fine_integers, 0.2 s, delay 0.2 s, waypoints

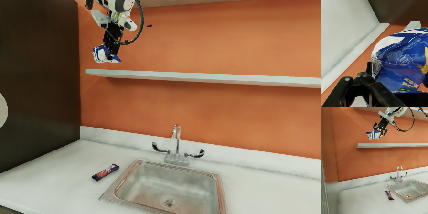R 650 156 583, 29 50 -81, 44 68 58, 69. Camera -76 -352 454, 95 28 -15, 29 -96 5
64959,15633,58268,7906,27431,8923,6856

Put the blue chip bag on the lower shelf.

72535,11772,57711,7535,27594,8630,6784
